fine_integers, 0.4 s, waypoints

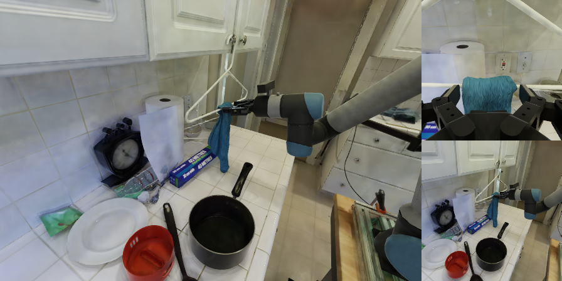R 629 -96 292, 96 -10 -27, -10 -99 0, 85. Camera 387 527 530, 39 -77 -51, -87 -48 7
62911,-9589,29174,24519,-1264,18627,8493

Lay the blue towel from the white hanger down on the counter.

64401,-9809,28885,24500,-1271,18657,8493
